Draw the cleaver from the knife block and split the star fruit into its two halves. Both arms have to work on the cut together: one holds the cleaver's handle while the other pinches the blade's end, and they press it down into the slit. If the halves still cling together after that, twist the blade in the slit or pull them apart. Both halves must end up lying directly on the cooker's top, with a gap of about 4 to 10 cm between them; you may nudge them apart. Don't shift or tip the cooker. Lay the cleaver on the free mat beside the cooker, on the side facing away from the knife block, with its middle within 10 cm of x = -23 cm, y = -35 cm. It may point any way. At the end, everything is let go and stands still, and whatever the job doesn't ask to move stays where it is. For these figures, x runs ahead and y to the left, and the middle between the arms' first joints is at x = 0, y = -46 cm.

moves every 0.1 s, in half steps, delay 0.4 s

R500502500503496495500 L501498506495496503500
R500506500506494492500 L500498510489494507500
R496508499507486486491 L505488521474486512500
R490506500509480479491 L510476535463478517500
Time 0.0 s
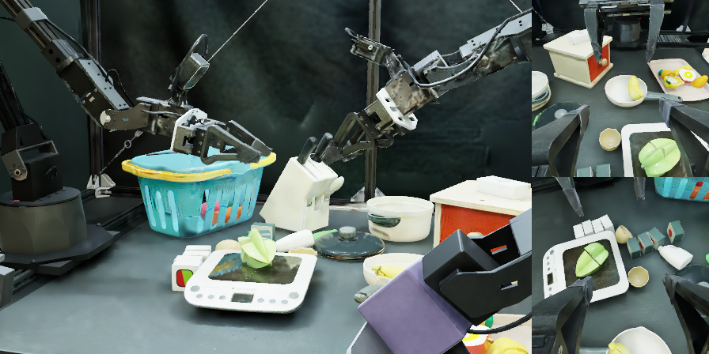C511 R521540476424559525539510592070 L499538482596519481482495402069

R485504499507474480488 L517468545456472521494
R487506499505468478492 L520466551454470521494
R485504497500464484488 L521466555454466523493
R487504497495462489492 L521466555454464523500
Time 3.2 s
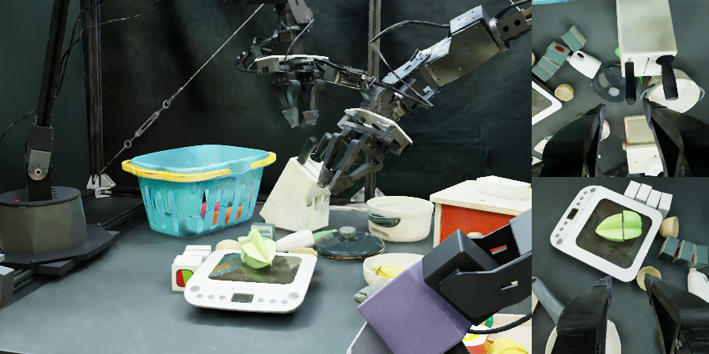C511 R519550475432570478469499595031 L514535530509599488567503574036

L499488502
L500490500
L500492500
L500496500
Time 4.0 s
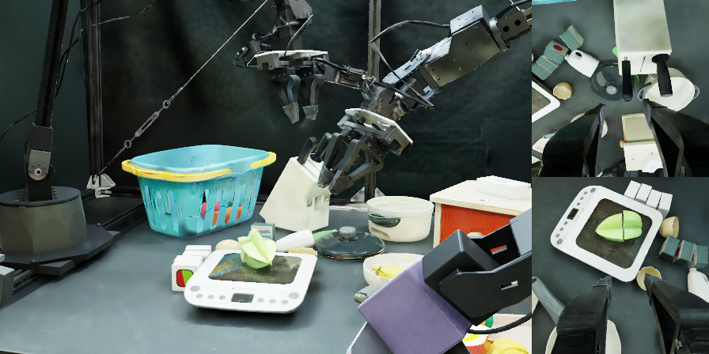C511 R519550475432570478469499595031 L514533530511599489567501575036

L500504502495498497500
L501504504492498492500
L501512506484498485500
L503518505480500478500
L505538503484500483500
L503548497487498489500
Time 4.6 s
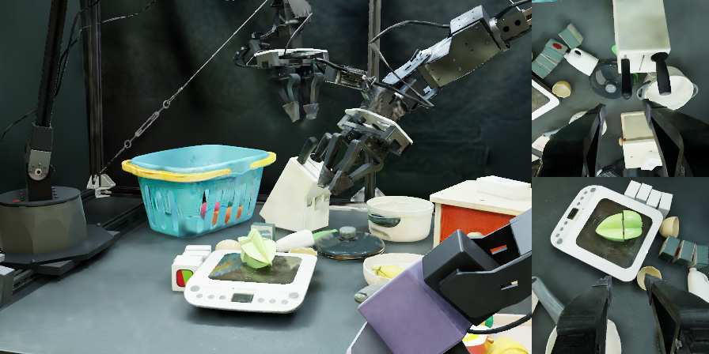C511 R519550475432570478469499595031 L514532531513598488566501575036

L504550491490500494500
L503542489
L500538492
L500534492
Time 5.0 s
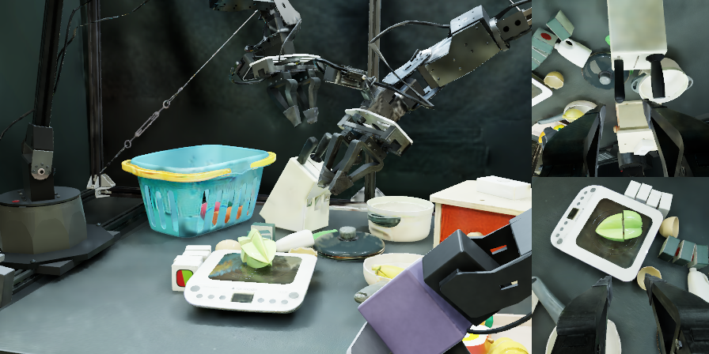C511 R519550475432570478469499595031 L515536533524595479565500576036

L500534492
L500534492
L500538490497504505500
L502534489497504505493
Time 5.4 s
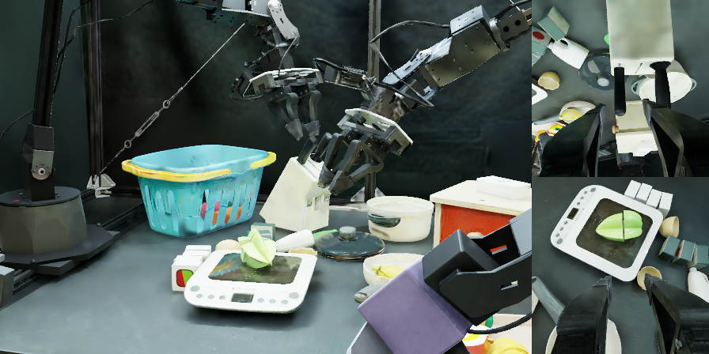C511 R519550475432570478469499595031 L516541532527594478564499577036

L500534490497502505493
L500528490499504504490
L500526490497504505493
L498522490497504505500
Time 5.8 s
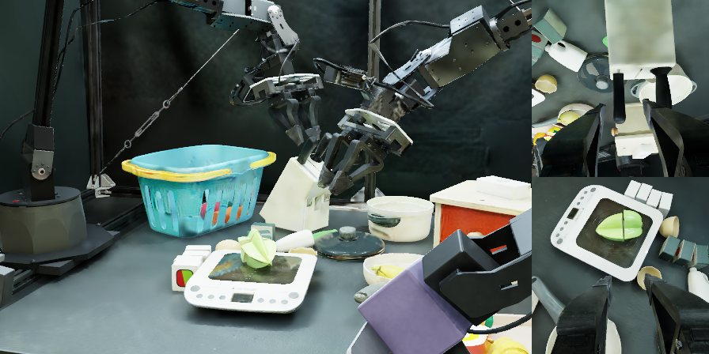C511 R519550475432570478469499595031 L516543532527594478564499577033

L497520486497504505500
L499520488
L498520490
L500516490497504503477
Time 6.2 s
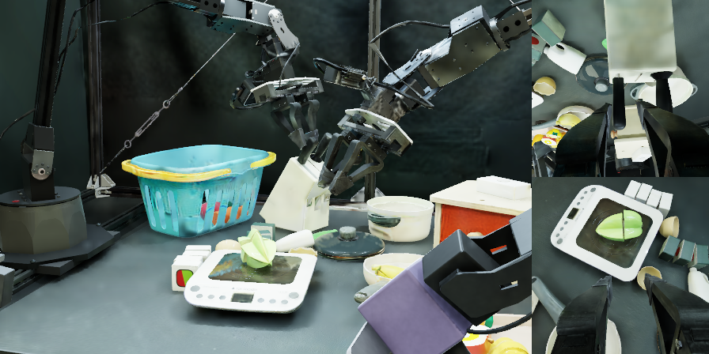C511 R519550475432570478469499595031 L516544532527594479564499577024

L500508492498502500477
L501506496500500500489
L499506496500500502490
L498504499500500502490
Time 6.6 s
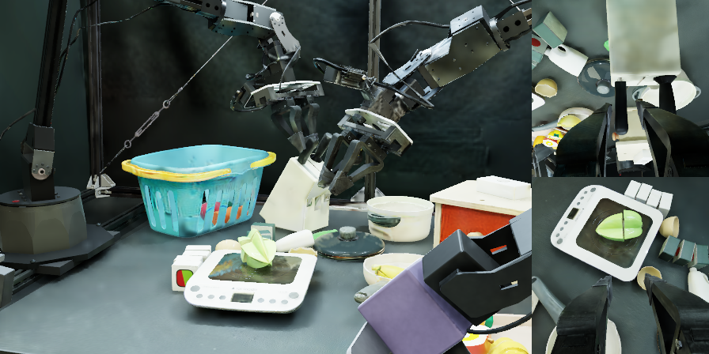C511 R519550475432570478469499595031 L516546532526594478564500576018

L499504496
L498504499
L498504499
L498504499
